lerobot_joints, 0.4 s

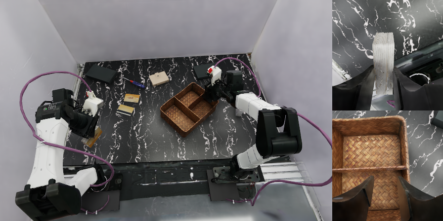R joints 2 86 47 0 -31 -21, 388 -219 120, 66 52 -54, 62 -79 -1, 36. L joints 9 60 60 -73 13 37, 179 318 170, 31 -18 -93, -49 -87 1, 25. Camera -153 11 868, 51 -2 -86, -6 -100 -1
{"right_j1.pos": 2.0, "right_j2.pos": 86.3, "right_j3.pos": 47.2, "right_j4.pos": 0.3, "right_j5.pos": -30.6, "right_j6.pos": -20.8, "right_grip.pos": 39, "left_j1.pos": 9.1, "left_j2.pos": 59.7, "left_j3.pos": 59.7, "left_j4.pos": -72.9, "left_j5.pos": 12.6, "left_j6.pos": 37.2, "left_grip.pos": 28}

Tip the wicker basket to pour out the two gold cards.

{"right_j1.pos": -2.3, "right_j2.pos": 90.0, "right_j3.pos": 52.3, "right_j4.pos": -1.5, "right_j5.pos": -36.4, "right_j6.pos": -24.0, "right_grip.pos": 40, "left_j1.pos": 9.1, "left_j2.pos": 59.7, "left_j3.pos": 59.7, "left_j4.pos": -72.9, "left_j5.pos": 12.6, "left_j6.pos": 37.2, "left_grip.pos": 21}
